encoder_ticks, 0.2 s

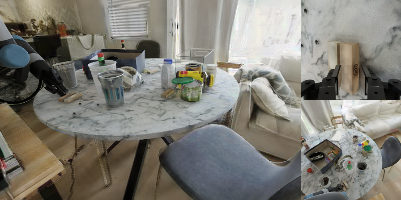R joints -167 -69 151 -173 -135 177, 317 33 28, 19 -68 -71, -18 68 -71, 26. Camera 105 -648 273, 68 57 -46, 62 -78 -5
150,1262,3761,76,513,4065,26

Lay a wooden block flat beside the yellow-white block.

135,1267,3766,44,514,4040,26
